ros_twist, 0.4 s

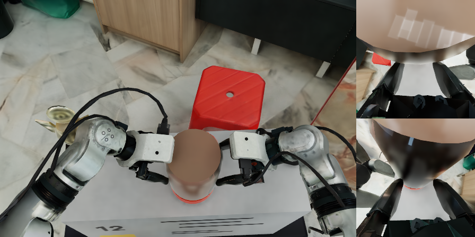R 340 -71 477, -4 77 -64, 98 15 12, 57. L 335 40 476, 7 -63 -78, -98 10 -17, 57. Camera 99 -8 1071, 50 5 -86, 7 -100 -1

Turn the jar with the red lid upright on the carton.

right_twist: {linear: {x: -0.043, y: 0.025, z: 0.042}, angular: {x: 0.08, y: -0.64, z: 0.05}}
right_gripper: {position: 0.056}
left_twist: {linear: {x: -0.043, y: 0.015, z: 0.038}, angular: {x: -0.03, y: -0.64, z: 0.03}}
left_gripper: {position: 0.056}
